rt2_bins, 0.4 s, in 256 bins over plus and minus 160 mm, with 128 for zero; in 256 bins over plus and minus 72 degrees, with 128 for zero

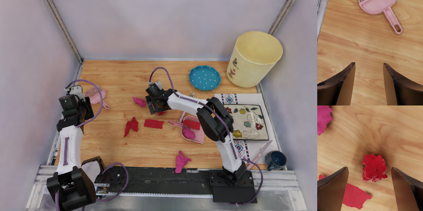R 355 37 37, 47 18 -86, 35 -94 0, 69. L 272 390 149, 73 19 -65, 26 -97 0, 43. Camera -166 12 966, 51 3 -86, 2 -100 -2

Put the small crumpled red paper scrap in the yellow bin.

0 128 127 120 128 128 129 100 128 128 128 128 128 128 135
